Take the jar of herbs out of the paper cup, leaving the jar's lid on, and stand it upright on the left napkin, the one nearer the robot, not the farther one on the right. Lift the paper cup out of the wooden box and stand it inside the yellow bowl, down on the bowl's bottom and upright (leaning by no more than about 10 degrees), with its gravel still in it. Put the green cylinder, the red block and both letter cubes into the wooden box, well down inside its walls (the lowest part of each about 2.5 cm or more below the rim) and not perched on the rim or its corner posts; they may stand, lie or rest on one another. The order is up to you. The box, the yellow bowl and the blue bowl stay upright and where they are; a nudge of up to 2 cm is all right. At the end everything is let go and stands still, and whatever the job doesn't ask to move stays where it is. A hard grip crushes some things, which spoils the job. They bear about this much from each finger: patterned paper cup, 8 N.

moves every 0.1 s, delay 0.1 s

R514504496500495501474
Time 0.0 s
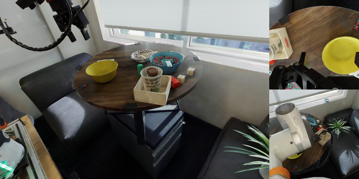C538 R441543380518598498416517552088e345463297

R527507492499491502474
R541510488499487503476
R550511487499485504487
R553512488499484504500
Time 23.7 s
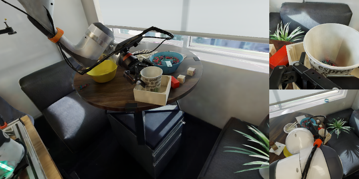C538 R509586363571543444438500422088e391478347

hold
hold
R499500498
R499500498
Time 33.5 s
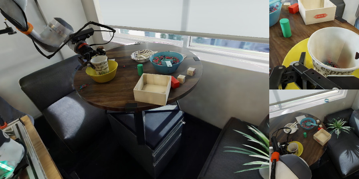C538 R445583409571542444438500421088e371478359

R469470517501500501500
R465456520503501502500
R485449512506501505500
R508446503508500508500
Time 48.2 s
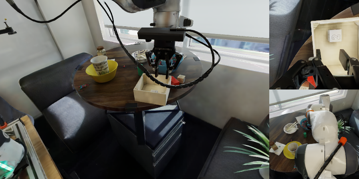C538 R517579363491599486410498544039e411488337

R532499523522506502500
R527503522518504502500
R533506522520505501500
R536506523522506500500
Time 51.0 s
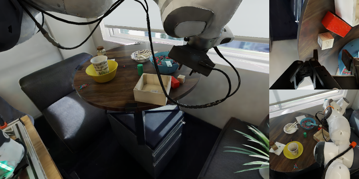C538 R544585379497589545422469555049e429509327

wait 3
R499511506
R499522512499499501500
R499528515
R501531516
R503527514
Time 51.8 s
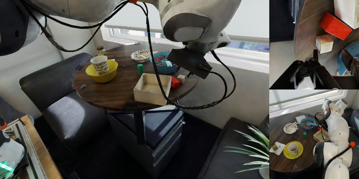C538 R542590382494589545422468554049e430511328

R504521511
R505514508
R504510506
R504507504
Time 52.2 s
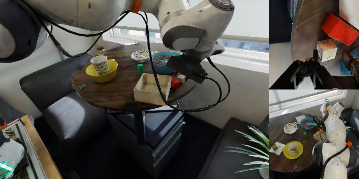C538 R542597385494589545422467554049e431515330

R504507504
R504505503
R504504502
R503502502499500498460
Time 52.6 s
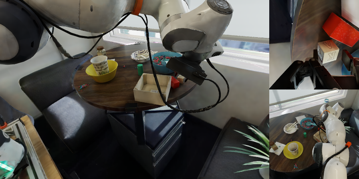C538 R542598386494589545422467554049e431516330

R503501502499500498460
R503501501499500498460
R502502501499500499465
R503490498499500499468
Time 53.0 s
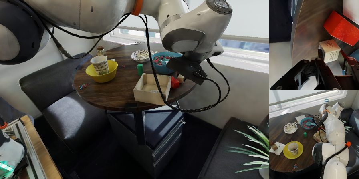C538 R543598386495589545422468554033e431516330

R505477494499500500468
R507458491498498497468
R505443487496495495490
R489439482494493494490
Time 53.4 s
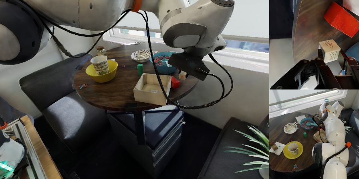C538 R546592387498589546420471553033e431515330

R473439479492491493490
R455456477492491494490
R441473475491491495490
R437488474492493495490
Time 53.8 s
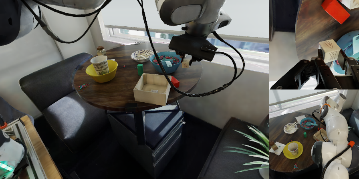C538 R545576385503590542414481548033e426505329

R432497473492493495490
R429500471492493495490
R431499471493494495490
R431504472493494494490
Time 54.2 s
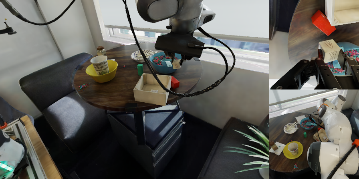C538 R533575381506592538410489542033e415489328

R432509472493493493490
R438511475493494494490
R451523480494495496490
R463532484496497497490
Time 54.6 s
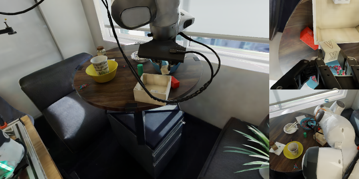C538 R520578376510593535407496537033e405478326

R475530488497498498490
R482530491
R488527496
R492524499
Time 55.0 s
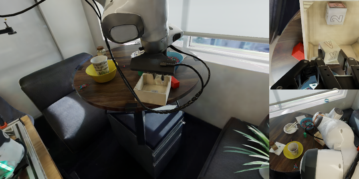C538 R514588372511594532406500535033e402477326

R494522500
R495518500
R496514500
R496508500
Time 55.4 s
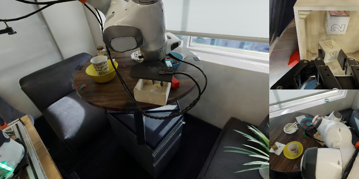C538 R513594372512594531406500535033e404478326

R496504500
R495501500
R495499500
R495499499501500500514
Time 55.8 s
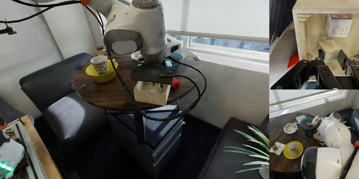C538 R514596372512594531406500535033e405479327

R495499499501500500506
R495484499501500500506
R494468499
R495455499500505500500
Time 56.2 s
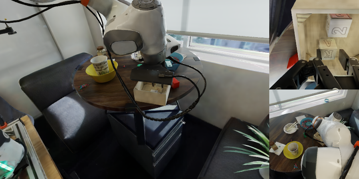C538 R514596372512594532406500535038e404479327

R494446499499510500500
R499454502497517501500
R505465504495522501500
R511482507494525501500
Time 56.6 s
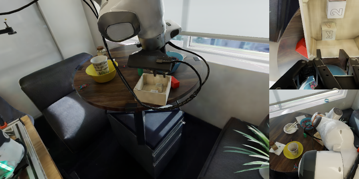C538 R516583374518593531410503544038e400475326

R519494509494526501500
R518499506495520500500
R522505505496518499540
R523508503496517499540
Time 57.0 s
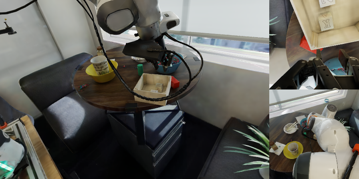C538 R518579377523594524421504561039e398475329

R524510502495516499540
R522509502496514499538
R519509502496512499529
R516508500496511499519
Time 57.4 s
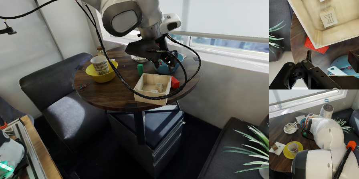C538 R522581379527594519430506571074e400477332

R514508499496511499510
R513508499496511499500
R513509499496510499500
R512507499496508499500
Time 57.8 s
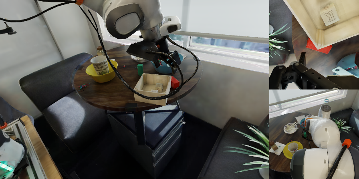C538 R524584380529595516436507577089e402479334

R510505498497506499500
R509502497497504500500
R508500497497503500500
R508499497497503500500
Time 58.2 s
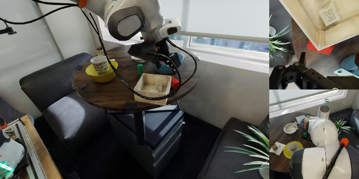C538 R525585380530595514439507579089e403480335

R506500497497503500500
R504501498497502500500
R502502499
hold
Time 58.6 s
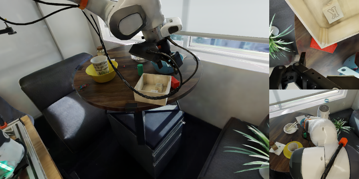C538 R527585380531594512441510580089e403481336

hold
hold
R499499499
R498499499
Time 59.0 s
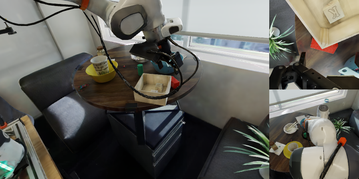C538 R527585379530595510441510580089e404481337

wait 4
R501508500
R504516500501498501500
R507522501
R510526502
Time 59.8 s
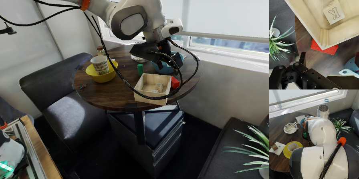C538 R527587379530595510441510580089e404482337

R511520504
R512517506502498498500
R512514507503498498500
R511510507503498498500
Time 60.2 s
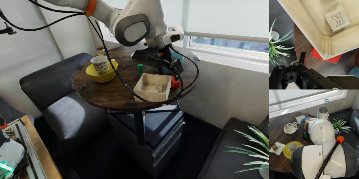C538 R528593379528596508441510580089e407484338

R511510506503499498500
R511510506503499498500
R511508506504499498500
R510509506504499498500
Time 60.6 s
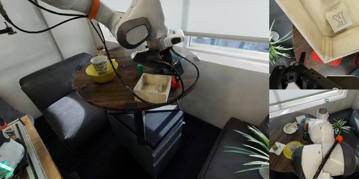C538 R528595379528596508441511580089e408486339

R510509506504499498500
R510509505503498498500
R509509506503498498500
R509507506503498497500
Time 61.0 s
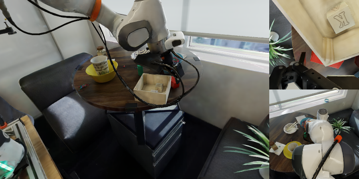C538 R529597379528596508441510580089e409487339

R508505505504498497500
R508503505504499498500
R507502504504499498500
R507501504503499498500
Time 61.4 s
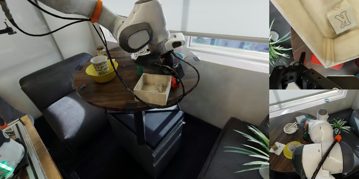C538 R530599379528596508441511580089e410488340

R506501505503498498500
R505502504503498498500
R504502503
R502502501
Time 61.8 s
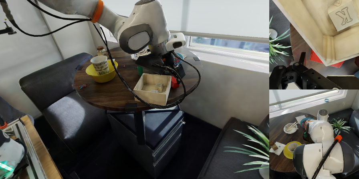C538 R531599380530595511440510580089e411488339

hold
hold
hold
hold
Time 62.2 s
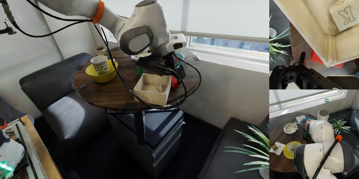C538 R531599381530595512440509579089e411489339

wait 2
R499499499500500501460
R499500499500500501460
R499499499499500501460
R499499499499500501460
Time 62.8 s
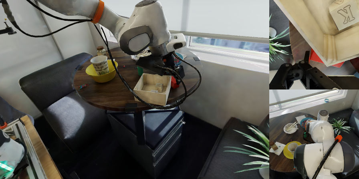C538 R531599381530595512440509579071e411489339

R499500499499500501460
R498501499499500501460
R500500497499502501460
R502499494499503501460
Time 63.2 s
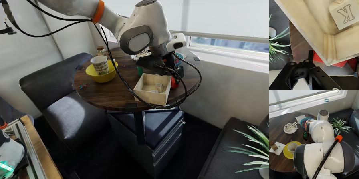C538 R531599381530595512440509579064e411489339

R505496492500504501490
R507494490500505502490
R507489490502503502490
R507484491504500502490
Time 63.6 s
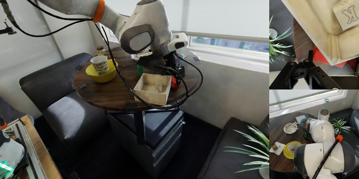C538 R532598379529595511441509580064e411489339

R509478492503499501490
R510474493502498500490
R509466495502503500490
R508461496502507501490
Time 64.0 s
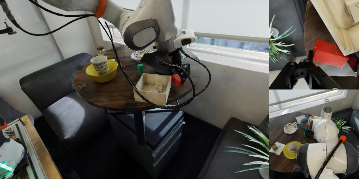C538 R536593376529595513441507580064e412489337

R502457495502515501490
R497456491502522501490
R485462488502527501490
R473469486501528501490
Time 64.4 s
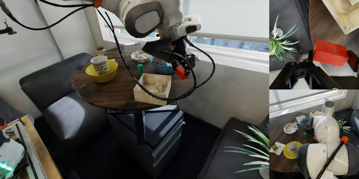C538 R539582375530595512451504587064e410486336

R461481485501529501490
R452490484501530502490
R447495483501530502490
R445496483501530501490
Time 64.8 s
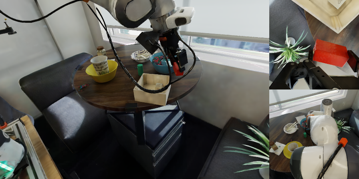C538 R533577372531595505476503597064e403481337

R446497484501529500490
R446497485502529499490
R451505486503529498490
R456512488503528498490
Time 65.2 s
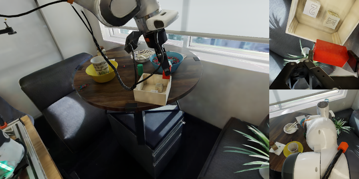C538 R521577368529595496504503600064e395475336

R467511491503521498490
R478515494502514498490
R487515496501509497490
R492515497501506497490
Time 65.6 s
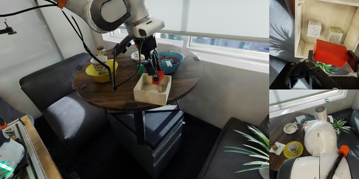C538 R512582365527596492524502597064e391473335

R495512498501505497490
R497511499500503497490
R499511499500502497490
R499511500500502497490
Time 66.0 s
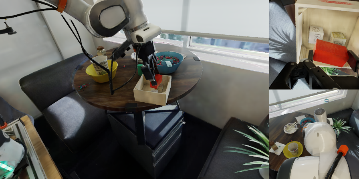C538 R511585365527596491527501596064e392473335

R500511500500502497490
R500511500500502497490
R500511501500502497490
R500509501501502497490
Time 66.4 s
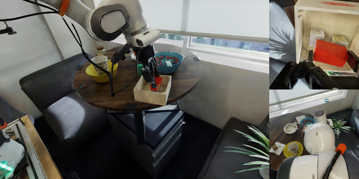C538 R511588364528596491527501596064e392474336

R500506501501502497490
R500503501501502498490
hold
hold
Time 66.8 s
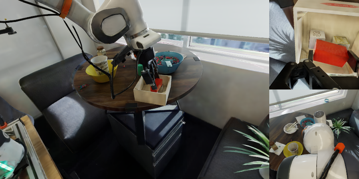C538 R511590364528596491527502596064e393474337

hold
hold
hold
hold
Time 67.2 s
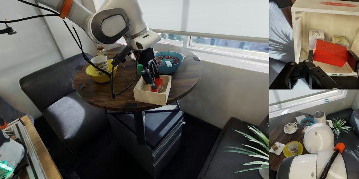C538 R511590364529595491528500596064e393474337

hold
hold
hold
hold
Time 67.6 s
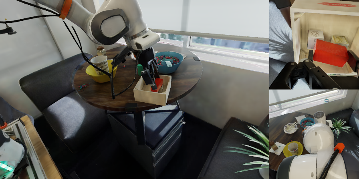C538 R511590365529595491529500596064e393474337

hold
hold
hold
R499500499500500500514
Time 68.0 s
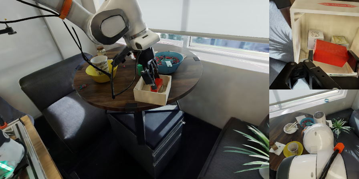C538 R511590365529595491528500596064e393474337

R499500499500500500509
R497485505500500500509
R495470510
R491464524500499501500
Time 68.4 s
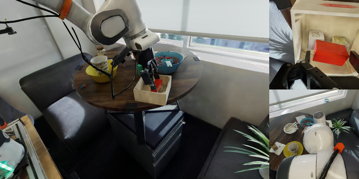C538 R511590365530595491528500596073e392474337

R486464534501499503500
R485469538501499504500
R485479542500499505500
R485488544500499505500
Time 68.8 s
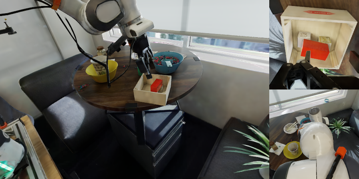C538 R507581374529595493527499596073e388472336

R486493545500499505500
R486496546501499506500
R487498547501499506500
R488500548501500506500
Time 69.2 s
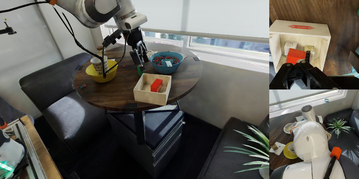C538 R501579386526596494525500597073e387472337

R490503547501500506500
R492505544501500506500
R494505538501500506500
R497505532501500505500
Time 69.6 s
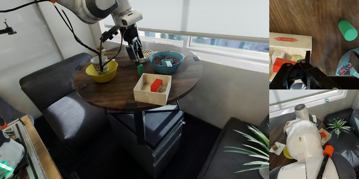C538 R495579398523597495524499597073e386473341

R499504526500500505500
R499504523500501504474
R499504521501501504474
R499504520501501504476
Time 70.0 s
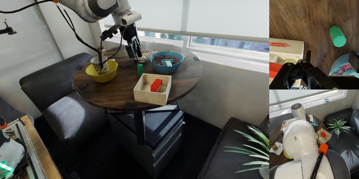C538 R494579403521598495523500597066e387474343

R498504519501500504487
R498503518501500504500
R498503518501500504500
R499503517501501504500
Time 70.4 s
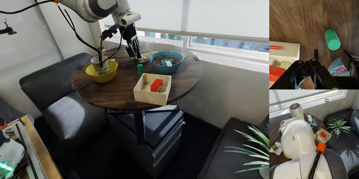C538 R493580406520598496523500597047e387475344

R500503514500501504500
R501503512500501504500
R501503510500501504500
R501503510501501504500
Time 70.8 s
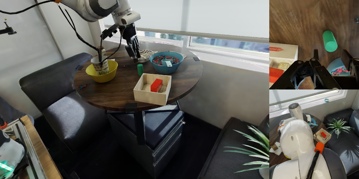C538 R492580408520598495523500597047e388475345

R501503509501501503500
R501502509501501503500
R501502508
R502501506
